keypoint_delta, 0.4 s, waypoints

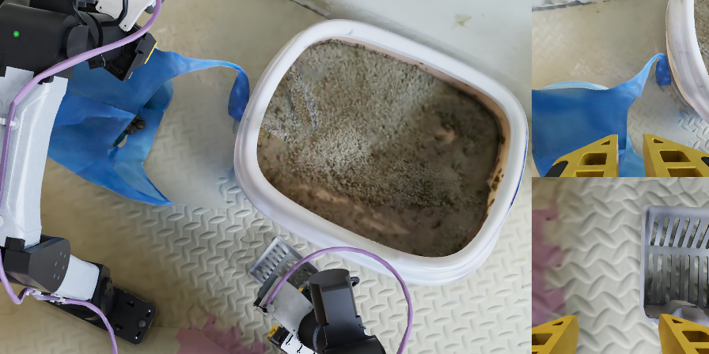R 34 1070 61, -43 86 28, 57 2 82, 47. L -174 823 417, 33 85 41, 78 0 -62, 11. Camera 1136, 0 97 26, 100 0 0

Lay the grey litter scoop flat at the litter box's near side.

R448482533543523512556504512 L501500500495500503503500498
